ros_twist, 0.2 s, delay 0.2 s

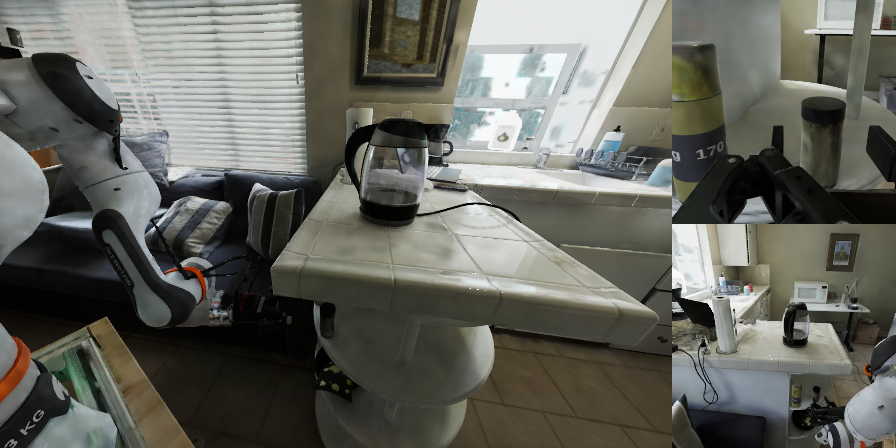R 422 -3 -230, 62 -78 -4, -78 -62 1, 62. Camera 116 -319 228, 75 51 -43, 57 -82 3

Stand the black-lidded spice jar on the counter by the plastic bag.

twist: {linear: {x: -0.002, y: 0.000, z: 0.001}, angular: {x: 0.00, y: 0.00, z: 0.00}}
gripper: {position: 0.062}
